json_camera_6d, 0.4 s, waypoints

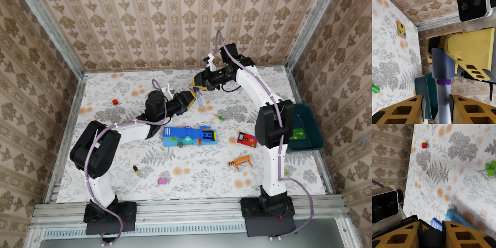R 39 -160 926, -83 20 52, 55 18 81, 21. L 31 -108 909, 83 -42 37, 19 -40 -90, 24. Camera 939, -2 -49 -87
{"right": {"position": [0.039, -0.160, 0.926], "rotation": [-0.073, -0.963, 0.260, 0.554, 0.178, 0.813], "gripper": 0.021}, "left": {"position": [0.031, -0.108, 0.909], "rotation": [-0.525, -0.814, 0.248, 0.193, -0.398, -0.897], "gripper": 0.024}}

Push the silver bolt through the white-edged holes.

{"right": {"position": [0.039, -0.164, 0.920], "rotation": [-0.064, -0.966, 0.251, 0.550, 0.176, 0.816], "gripper": 0.007}, "left": {"position": [0.014, -0.102, 0.891], "rotation": [-0.523, -0.818, 0.239, 0.176, -0.378, -0.909], "gripper": 0.023}}
